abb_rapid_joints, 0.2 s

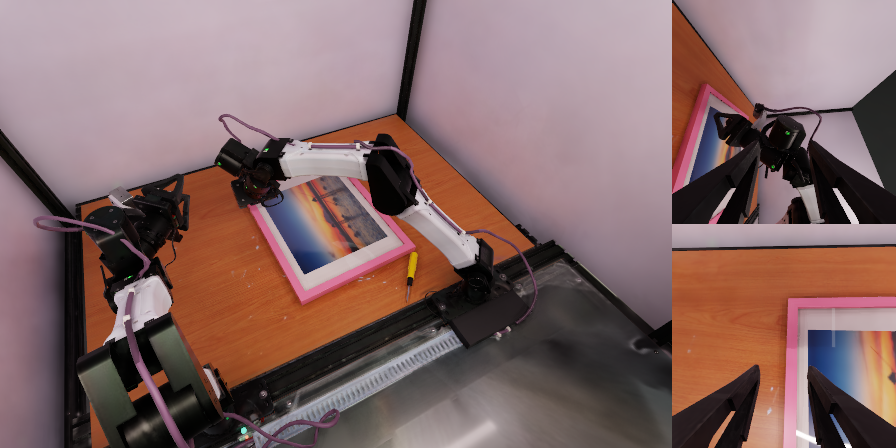R joints 46 141 129 -47 21 38, 455 82 106, 58 10 -81, 6 -100 -8, 46. L joints 7 65 31 34 46 -84, 348 226 285, 78 -63 0, -7 -8 99, 48. Camera -250 178 782, 59 -29 -76, -44 -90 0
T_ROB_R: MoveAbsJ [46.5,140.7,128.5,-47.2,20.8,38.3], vmax, fine, tool0;
T_ROB_R: g_MoveTo 45.6;
T_ROB_L: MoveAbsJ [7.4,65.0,31.0,33.9,45.9,-83.8], vmax, fine, tool0;
T_ROB_L: g_MoveTo 48.1;

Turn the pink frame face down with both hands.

T_ROB_R: MoveAbsJ [47.0,143.0,130.6,-45.7,24.2,37.2], vmax, fine, tool0;
T_ROB_R: g_MoveTo 46.5;
T_ROB_L: MoveAbsJ [7.4,65.2,30.8,34.0,46.1,-84.0], vmax, fine, tool0;
T_ROB_L: g_MoveTo 47.3;
